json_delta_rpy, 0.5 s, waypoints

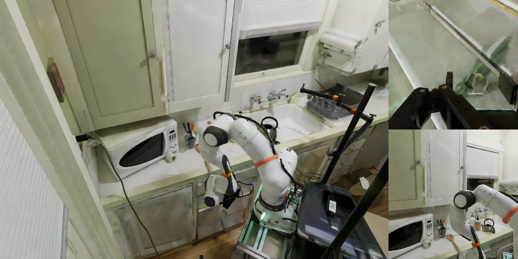R 289 -201 -154, 0 -87 -49, 34 46 -82, 61. Camera -9 792 1095, 40 -69 -60, -87 -50 0

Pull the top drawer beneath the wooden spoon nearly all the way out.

{"arm": {"position": {"x": 2.2, "y": -4.1, "z": 0.1}, "rotation": {"roll": -0.6, "pitch": -0.5, "yaw": 0.1}}}
